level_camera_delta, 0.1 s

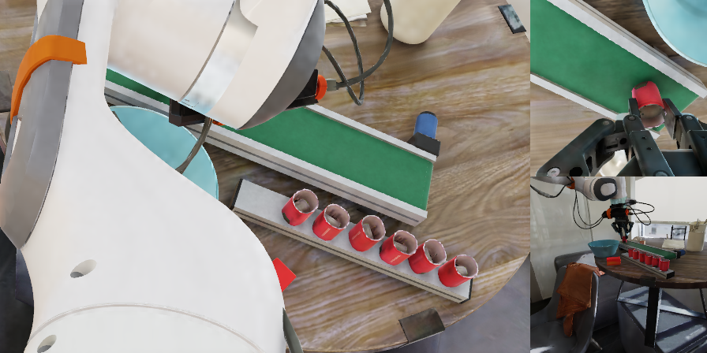R 100 633 450, -8 97 23, -95 0 -30, 29. Camera 711, 28 85 45, 95 -31 0

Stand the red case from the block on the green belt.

R500502505500501500472
